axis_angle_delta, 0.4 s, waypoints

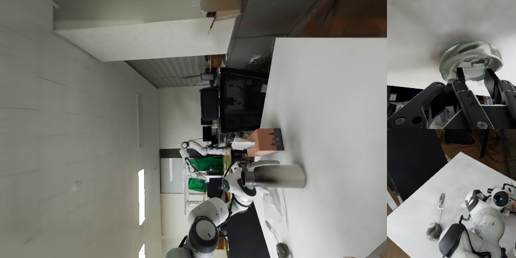R 840 243 33, 62 28 -74, -41 91 0, 28. Camera 95 -612 385, 82 57 8, 5 7 -100

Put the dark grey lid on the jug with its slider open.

position: -2.8 -2.7 7.5; rotation: -0.04 0.55 -0.84 2.8; gripper: 0.0
